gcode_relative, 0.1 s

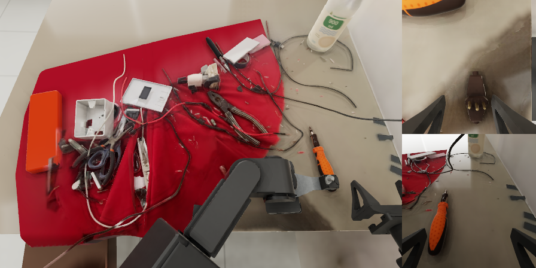R 450 -229 90, 94 0 -35, 0 -100 0, 99. L 451 -44 26, 3 -43 -90, -100 1 -4, 55. Camera 347 174 568, 43 -4 -90, -2 -100 4

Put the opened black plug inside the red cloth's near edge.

T2 G91 G1 X-0.6 Y-0.1 Z-0.7 A0.1 B0.1 C0.1 S56.1
